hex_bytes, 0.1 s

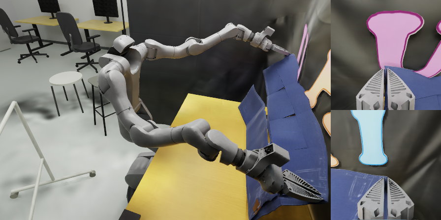R 446 545 343, 89 32 -32, -34 0 -94, 9. L 792 425 1279, 89 32 -32, -34 -1 -94, 8. Base. Camera 894, 0 56 83, 100 0 0

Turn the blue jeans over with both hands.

8138067F9800800800F5A81F8097F47FA80B803F56800800800
